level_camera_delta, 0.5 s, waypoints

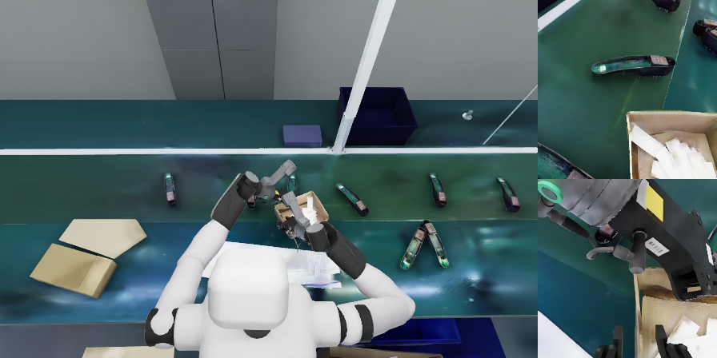R 78 1129 548, -38 74 56, 87 7 49, 32. L 123 1130 643, 71 69 15, 39 -20 -90, 6. Camera 1258, 1 83 55, 100 -2 0

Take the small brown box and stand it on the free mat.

R506475490500499499501 L500501500500500500496
